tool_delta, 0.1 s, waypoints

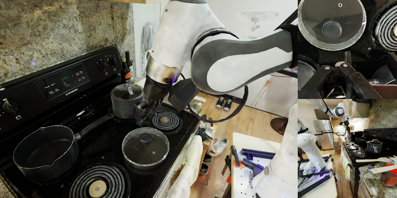R -12 352 400, -26 96 9, -56 -7 -82, 55. Camera 652, 0 57 82, 100 0 0

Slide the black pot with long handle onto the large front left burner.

R450517527500501501497
